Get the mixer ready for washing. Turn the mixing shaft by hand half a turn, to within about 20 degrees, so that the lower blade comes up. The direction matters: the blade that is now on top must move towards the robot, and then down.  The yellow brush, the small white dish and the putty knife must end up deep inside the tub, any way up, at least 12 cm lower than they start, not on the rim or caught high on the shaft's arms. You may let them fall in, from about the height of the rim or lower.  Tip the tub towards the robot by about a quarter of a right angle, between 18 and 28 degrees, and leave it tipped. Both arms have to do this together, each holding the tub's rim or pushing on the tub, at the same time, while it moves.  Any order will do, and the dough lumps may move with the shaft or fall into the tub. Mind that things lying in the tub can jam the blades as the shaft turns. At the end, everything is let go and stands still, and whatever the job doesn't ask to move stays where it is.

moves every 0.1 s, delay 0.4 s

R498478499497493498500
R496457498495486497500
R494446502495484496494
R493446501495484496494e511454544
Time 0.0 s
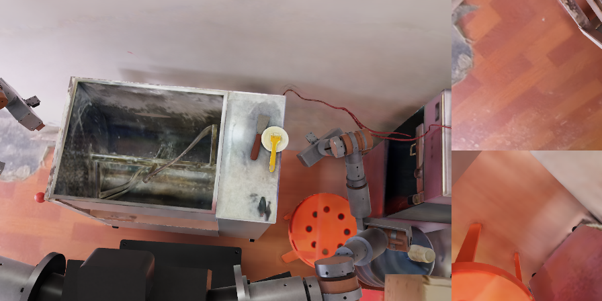C574 R568841348500596529581483556072e599816278 L344814365500600501568500427072e303792324

R488447502495484497495e509450542
R486449502495484496500
R477452502495485496500
R470455502495485497500e485453538
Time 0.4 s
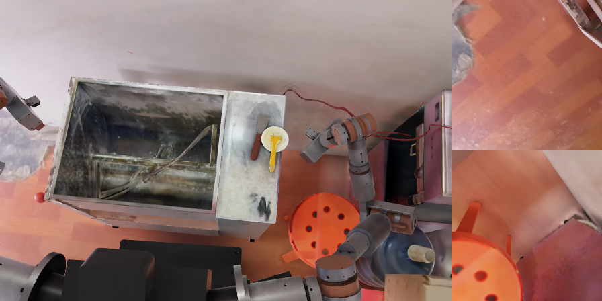C574 R565821346500598520566485574067e600805291 L344813365500600501568500427072e303791324

R463459502496486497500e489447533
R462462502496487497500
R459464501496487497500
R458465501496487497500e472453524
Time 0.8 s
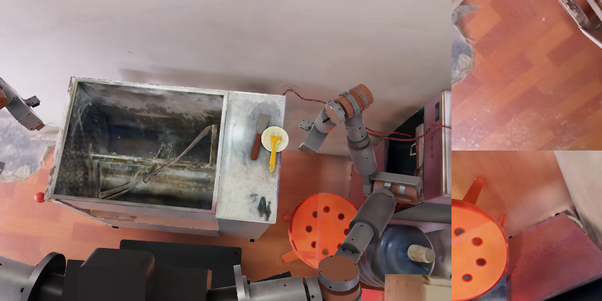C574 R556802346503599511547489587065e596786308 L344813365500600501568500427072e303791324

R458466501496487497500
R458466501495487497500
R457466500495487498500e463455514
R457466500496487498500
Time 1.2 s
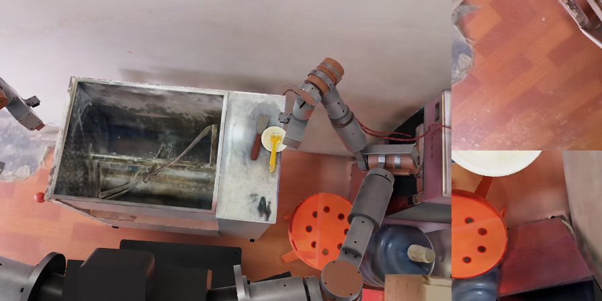C574 R540787346507600506530493595065e587766319 L344813365500600501568500427072e303791324

R475480500498493499500
R491494500e494491501
Re502497500
hold
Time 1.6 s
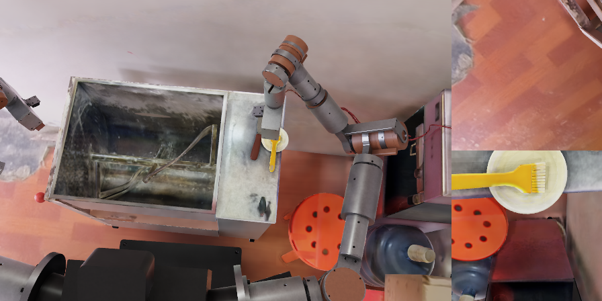C574 R523773346511599500513498599065e574751326 L344813365500600501568500427072e303791324

hold
hold
hold
R495503499499499500500e497500500
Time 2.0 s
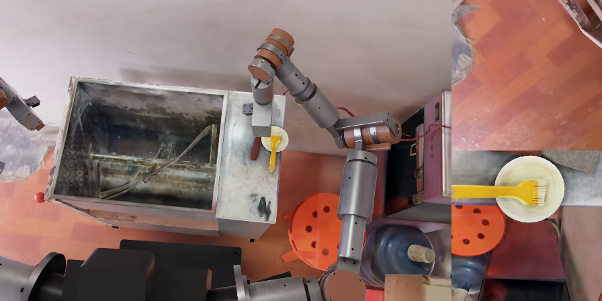C574 R521771346511599500511498599065e569746327 L344813365500600501568500427072e303791324

R483509498496497500500e490499501
R467518497494495500500e481497502
R454526495493494500500e473495502
R446533493492494500500e466493501
R442538492492495500500e461491500
R443542493493497499500e457489498
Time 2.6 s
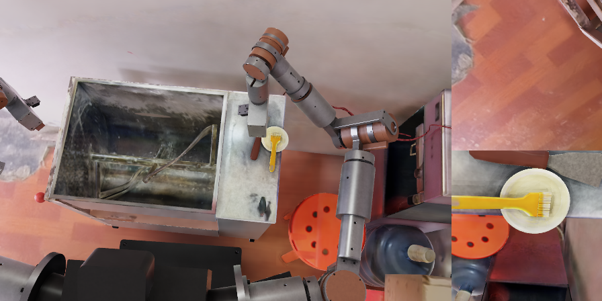C574 R514776346510599496508504600065e565745327 L344813365500600501568500427072e303791324

R447544497496500498500e455487496
R452542504500502498500e455486493
R458538512504503498500e457486491
R465531519507504498500e460486490
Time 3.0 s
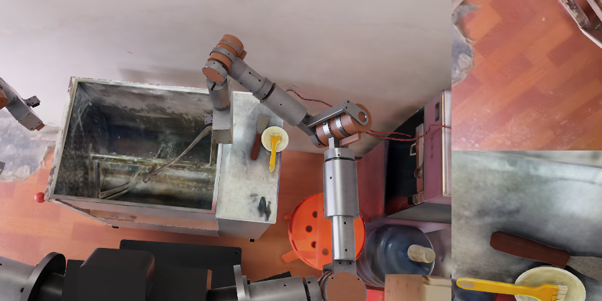C574 R490792344510598485501515599065e550742327 L344813365500600501568500427072e303791324

R472523523509505499500e465487489
R478515525509504500500e473489490
R484508522508503500500e479492492
R490503513505501500500e488495495
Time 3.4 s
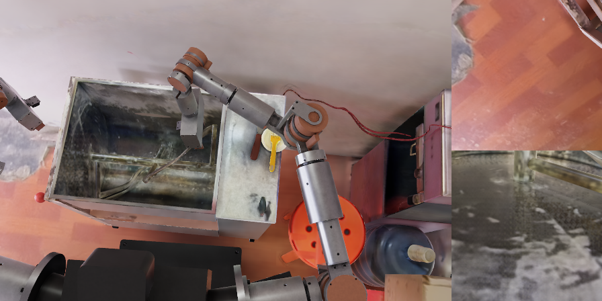C574 R471808348512599488506511599065e533737324 L344813365500600501568500427072e303791324

R497501504e497498498
hold
hold
hold
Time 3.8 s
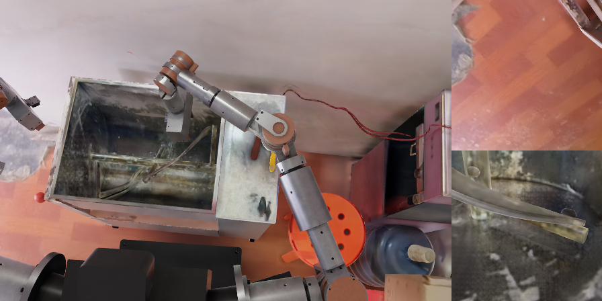C574 R464812357511599498511500599065e524733321 L344813365500600501568500427072e303791324

hold
R498505498500500500460
R496511496500500500460
R495512495500500500460
R495513494500501500471
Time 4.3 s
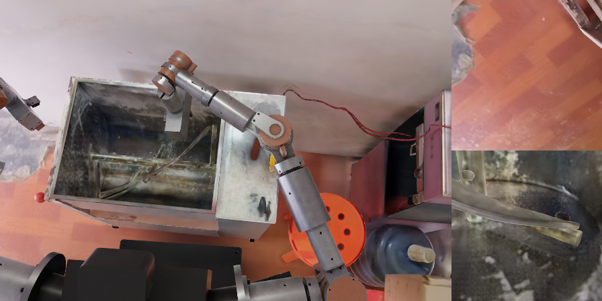C574 R464812357511599499511500599065e523733321 L344813365500600501568500427072e303791324

R495513494500501500489
R496512494
R496512494
R497509496
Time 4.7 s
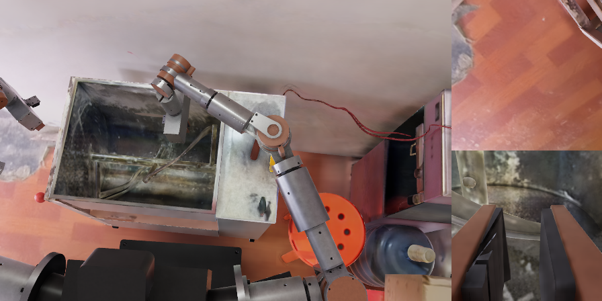C574 R462816356511599499511500599000e522735321 L344813365500600501568500427072e303791324

R497509495e501511501
R497511493e503512502
R496513491
R498512492
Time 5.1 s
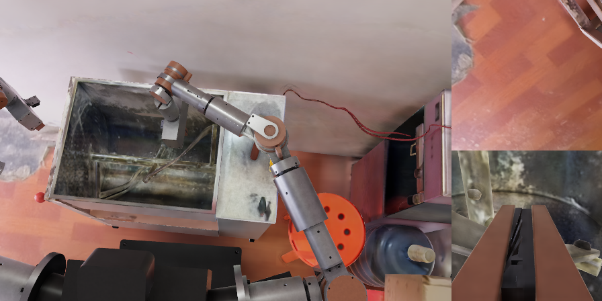C574 R461821354511599499511500599000e521738321 L344813365500600501568500427072e303791324

R498512492
R498512492
R498512491
R498509494
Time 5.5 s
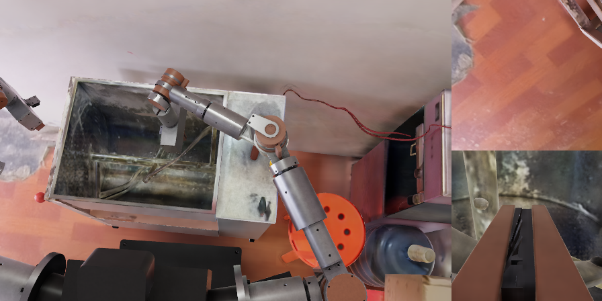C574 R459826350511599499511500599000e521742321 L344813365500600501568500427072e303791324

R498504492
R498500488e504506502
R498500486499500500500e505507502
R497500485498500501500
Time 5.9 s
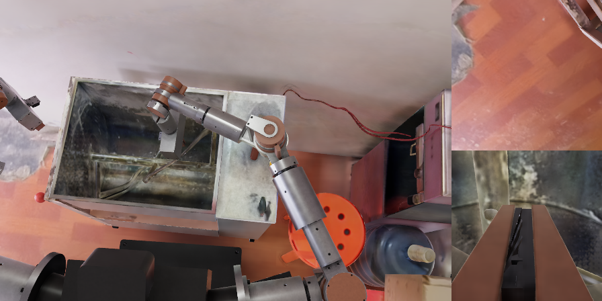C574 R458830347511599499511500599000e521744321 L344813365500600501568500427072e303791324

R497500484
R498500485498500500500
R498500485
R497500485
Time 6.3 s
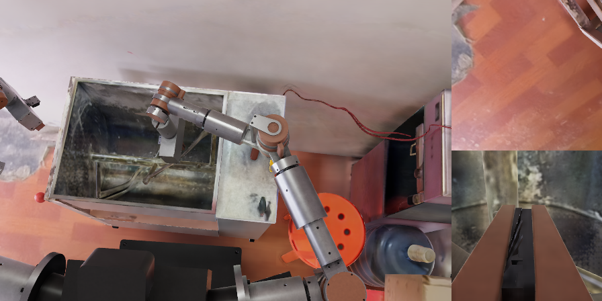C574 R458830344511599499511500599000e523746321 L344813365500600501568500427072e303791324

R498500489
R499502490498500500500
R498504487497500500500e502510500
R498505485497500500500e501512500
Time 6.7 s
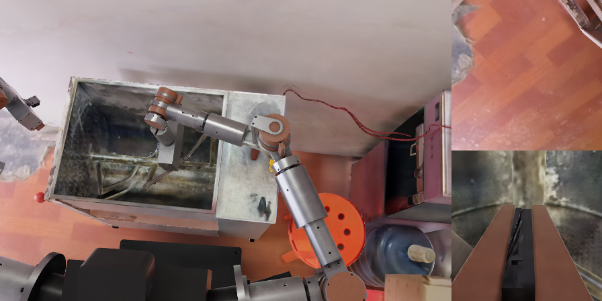C574 R457830338511599498511501599000e523746322 L344813365500600501568500427072e303791324

R497505485497501501500
R498505485
R498505486498500500500
R498505486497500500500
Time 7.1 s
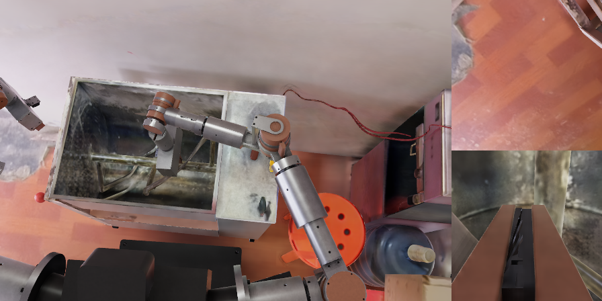C574 R455831333510599495511504599000e523748322 L344813365500600501568500427072e303791324

R498505485497500500500
R499503490
R499505491498500500500
R498508489497500500500
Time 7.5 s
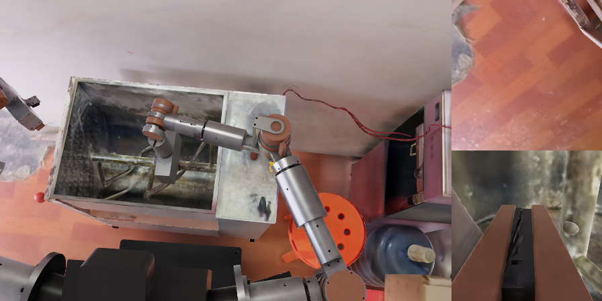C574 R454833327509599492511507599000e523751322 L344813365500600501568500427072e303791324

R498509487496500500500e500516498
R498509488496500501500e501516498
R498510487496500501500
R499509487496500500500
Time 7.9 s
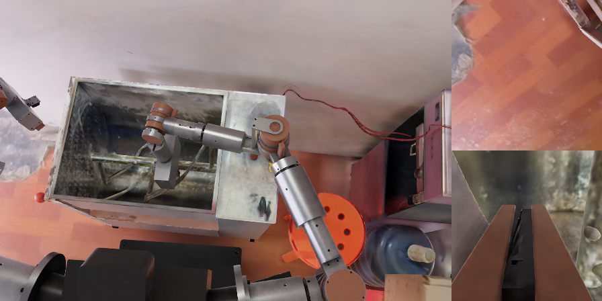C574 R454835323509599488511511599000e523753321 L344813365500600501568500427072e303791324

R499509488496500500500
R499509488496500500500
R499506492
R499504496
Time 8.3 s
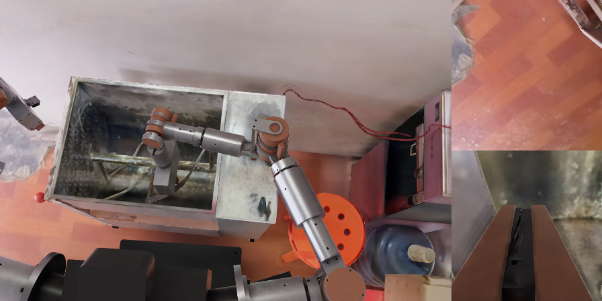C574 R452839318508598483511516598000e523758321 L344813365500600501568500427072e303791324

R499503496
R502487516503500500500
R505471536506500499500e502482504
R512466546507501499500e507478506
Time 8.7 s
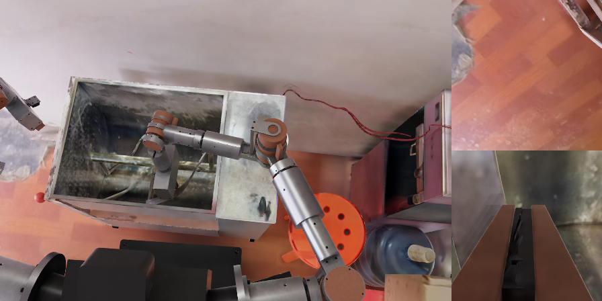C574 R452841315508598479511520597000e522760320 L344813365500600501568500427072e303791324

R517468546507501500500
R522468547507500499500
R523468545507500497500
R524470543507501498500
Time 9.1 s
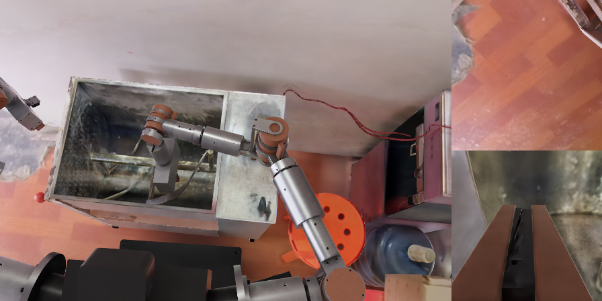C574 R455833324510598485510514598000e523755321 L344813365500600501568500427072e303791324

R524471540508501499500
R518487525505500499500
R510503511
R508510506
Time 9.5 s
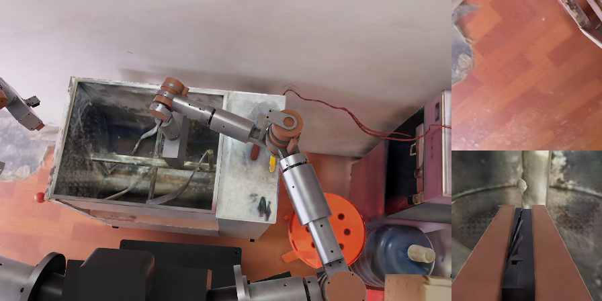C574 R464820343512599495511504599000e528746323 L344813365500600501568500427072e303791324

R508510506
R509511506501500499500
R509511506
R508510506
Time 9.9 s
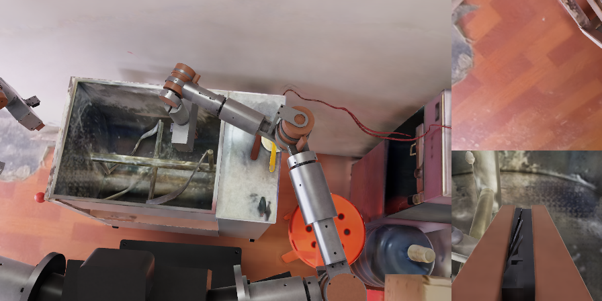C574 R470818351513599499511499599000e533742325 L344813365500600501568500427072e303791324

R508510506
R505507503
R506508499
R507510497
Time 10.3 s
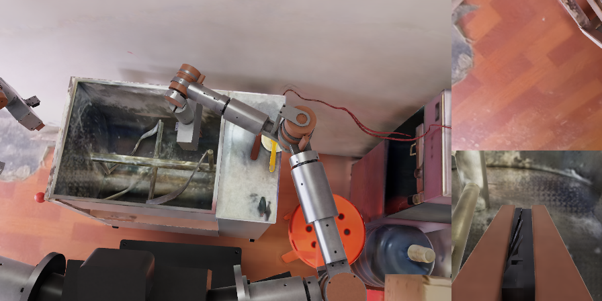C574 R473822353514599500511498599000e535744325 L344813365500600501568500427072e303791324

R509511497
R509511496499500499500
R509512496
R508512496
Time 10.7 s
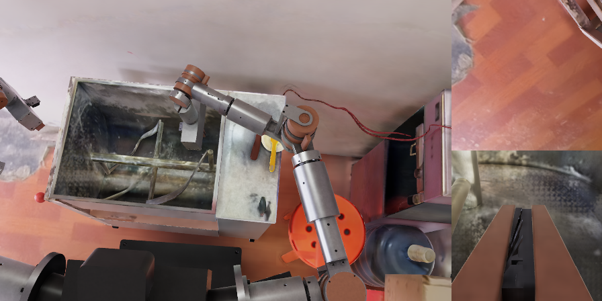C574 R476826354514599500510498599000e537746326 L344813365500600501568500427072e303791324

R509511496
R509511496
R505507498
R501503493499500500500
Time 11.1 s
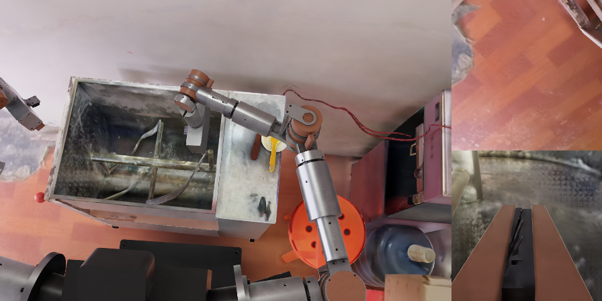C574 R479830352514599500510499599000e540749326 L344813365500600501568500427072e303791324

R499501488498500501500
R499501486
R499501486499501500500
R499501486
